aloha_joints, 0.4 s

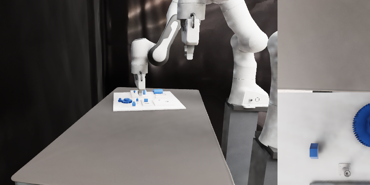R joints 9 28 0 -124 0 152 41, 554 -154 76, -1 0 -100, 25 -97 0, 24. L joints 1 -38 0 -159 -1 121 45, 331 255 315, 1 -2 -100, 3 -100 2, 78. Camera 381 1052 374, 14 -96 -23, -99 -15 0
[0.014, -0.668, 0.006, -2.774, -0.016, 2.116, 0.787, 1.00, 0.163, 0.495, 0.004, -2.158, -0.005, 2.646, 0.712, 0.31]

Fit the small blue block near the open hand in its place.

[0.014, -0.668, 0.006, -2.774, -0.016, 2.116, 0.787, 1.00, 0.174, 0.509, 0.007, -2.129, -0.005, 2.630, 0.726, 0.33]
